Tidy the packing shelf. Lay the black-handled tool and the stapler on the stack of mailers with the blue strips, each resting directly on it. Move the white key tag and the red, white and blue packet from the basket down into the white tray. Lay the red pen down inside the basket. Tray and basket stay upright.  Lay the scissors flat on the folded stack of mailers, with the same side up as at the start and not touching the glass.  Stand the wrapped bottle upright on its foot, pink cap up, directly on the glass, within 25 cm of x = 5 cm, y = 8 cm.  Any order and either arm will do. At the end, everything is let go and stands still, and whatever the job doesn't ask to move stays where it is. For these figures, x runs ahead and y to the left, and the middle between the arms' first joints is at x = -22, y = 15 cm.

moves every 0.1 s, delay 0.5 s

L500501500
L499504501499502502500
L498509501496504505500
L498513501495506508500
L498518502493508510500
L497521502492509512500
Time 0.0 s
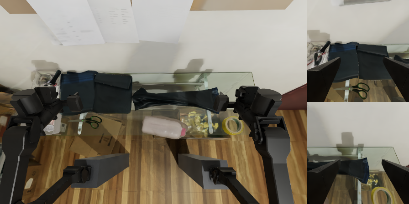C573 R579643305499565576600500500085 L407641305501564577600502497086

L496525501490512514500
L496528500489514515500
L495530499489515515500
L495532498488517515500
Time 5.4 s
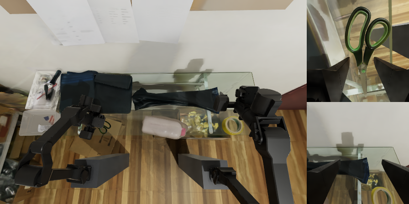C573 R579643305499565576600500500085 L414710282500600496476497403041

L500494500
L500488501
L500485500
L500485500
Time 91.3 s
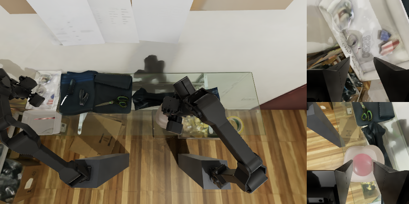C573 R516658286459591509523501597032 L325691322476594523579533449048

R500502500
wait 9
R500501500500500499535
R501502500500500499535
R500501500500500499533
R500499500500500500512
R500498500
hold
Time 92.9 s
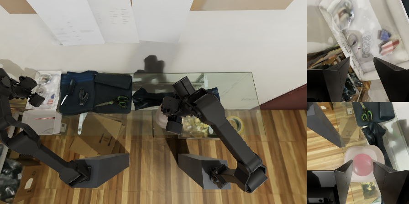C573 R516658286459591509523501597033 L325691322476594523579533449048

hold
hold
hold
R502495499500500500507
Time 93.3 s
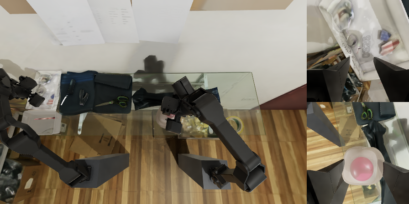C573 R516659287460591509523501597067 L325691322476594523579533449048

R505489498500500500507
R506487498500500500506
R506488498500500500507
R506487499500500500507
R506488499500500500505
R506487499500500500507
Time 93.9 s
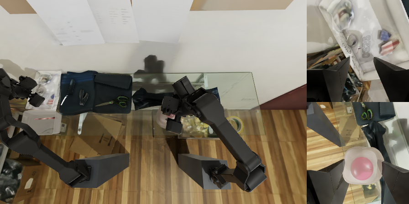C573 R516658286460591509524501597069 L325691322476594523579533449048

R506488499500500500507
R506488499500500500506
R503494499
hold
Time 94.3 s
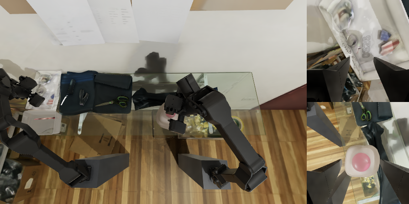C573 R519652286460591509524501597079 L325691322476594523579533449048

hold
hold
hold
hold
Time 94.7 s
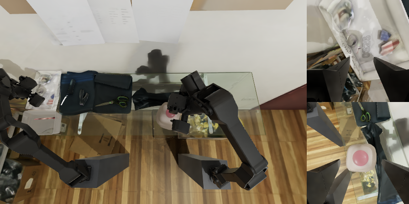C573 R521648285460591509524501597085 L325691322476594523579533449048

hold
hold
hold
hold
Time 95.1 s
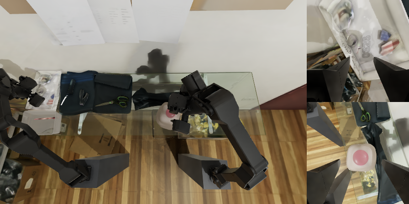C573 R521647285460591509524501597085 L325691322476594523579533449048

hold
hold
hold
hold
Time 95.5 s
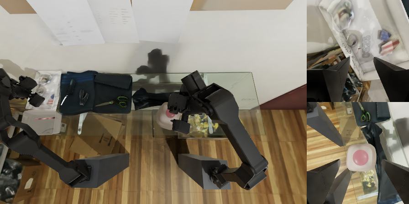C573 R521648285460591509524501597085 L325691322476594523579533449048

hold
hold
hold
hold
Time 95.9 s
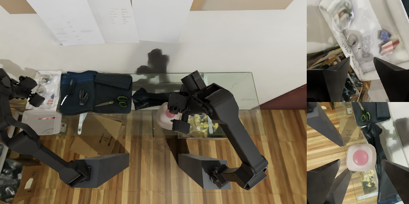C573 R521648285460591509524501597085 L325691322476594523579533449048

hold
hold
hold
hold
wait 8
done
